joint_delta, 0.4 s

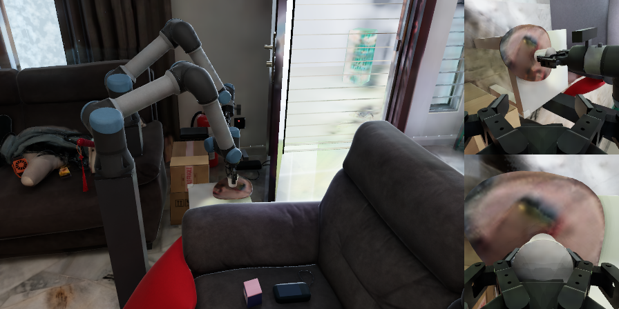R joints -157 -15 85 -160 -90 23, 542 133 423, 1 1 -100, 0 -100 -1, 56. L joints -167 -35 96 -127 -131 34, 548 352 612, -15 -70 -70, -14 -68 72, 85. Camera 238 -1575 1467, 15 88 -46, 98 -17 0

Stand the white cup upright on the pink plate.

R496507490506500496499 L500500500500500500501
